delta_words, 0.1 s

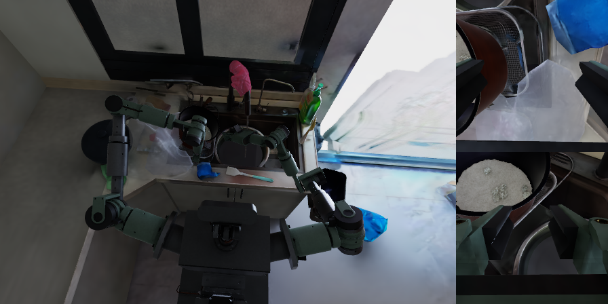R 10 1113 731, -55 62 57, 78 12 62, 35. L -136 1081 597, -10 98 15, -19 13 -97, 75. Camera 1439, 1 88 48, 100 -1 0

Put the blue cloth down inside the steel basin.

R right 33 up 4 near 55 ccw 8 tipright 7 open 1 L right 21 down 14 near 42 tipaway 3 ccw 3 tipright 7 open 1
